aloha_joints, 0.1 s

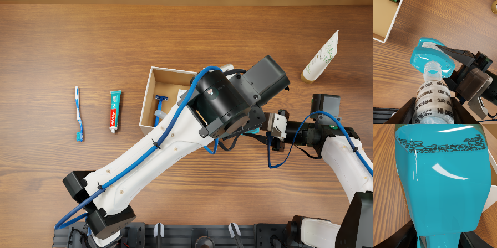R joints -5 83 40 -26 -65 -84, 273 -123 144, 24 89 -40, 96 -15 24, 31. L joints -55 108 125 -88 -4 -72, 243 -70 298, 24 -24 -94, 30 -90 31, 31. Camera 31 37 927, 30 0 -95, 1 -100 0
[-0.959, 1.881, 2.184, -1.531, -0.061, -1.261, 0.32, -0.094, 1.455, 0.690, -0.461, -1.135, -1.459, 0.32]

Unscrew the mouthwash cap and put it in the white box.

[-0.954, 1.921, 2.207, -1.542, -0.048, -1.251, 0.21, -0.094, 1.455, 0.690, -0.462, -1.135, -1.460, 0.21]
